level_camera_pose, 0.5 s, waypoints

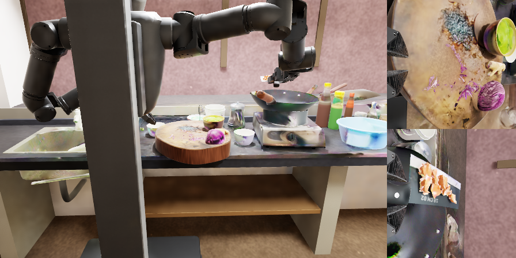R 416 194 1330, 2 39 92, 100 -4 0, 34. L -196 373 1221, 70 71 3, 4 0 -100, 17. Camera 518, 0 32 95, 100 0 0
R604549583502539592600496500034 L451593555570571503504500400017

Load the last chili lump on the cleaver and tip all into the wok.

R631556583500539592600495502000 L451593555570571503504500400018
